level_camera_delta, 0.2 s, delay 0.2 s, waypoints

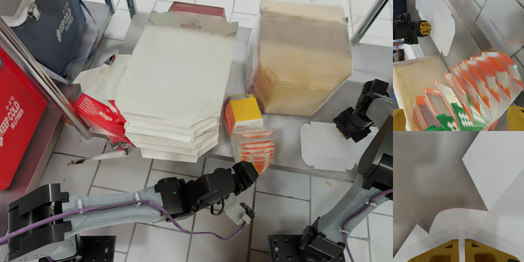R 502 860 406, 14 98 14, 51 5 -86, 0. L 124 715 200, 74 54 40, -49 84 -23, 73. Camera 875, 0 90 43, 100 0 0

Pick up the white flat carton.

R532487520509506487500 L500499500501500500499
